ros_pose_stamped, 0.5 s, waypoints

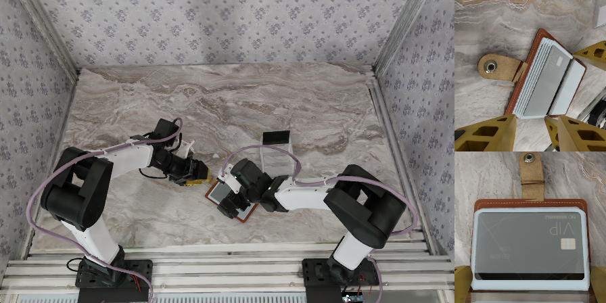R 230 -18 24, 35 46 -82, 81 -59 1, 91. L 258 71 58, -8 -70 -71, -6 -71 70, 29. Camera -166 -7 970, 50 0 -87, 0 -100 -1
right_pose: {position: {x: 0.2304, y: -0.0176, z: 0.0237}, orientation: {x: -0.848, y: -0.435, z: -0.272, w: 0.132}}
right_gripper: {position: 0.0912}
left_pose: {position: {x: 0.2585, y: 0.0715, z: 0.0585}, orientation: {x: 0.924, y: -0.043, z: -0.025, w: 0.379}}
left_gripper: {position: 0.0290}

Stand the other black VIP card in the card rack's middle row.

right_pose: {position: {x: 0.2291, y: -0.0164, z: 0.0230}, orientation: {x: -0.848, y: -0.436, z: -0.270, w: 0.137}}
right_gripper: {position: 0.0809}
left_pose: {position: {x: 0.2583, y: 0.0716, z: 0.0584}, orientation: {x: 0.924, y: -0.043, z: -0.025, w: 0.379}}
left_gripper: {position: 0.0280}
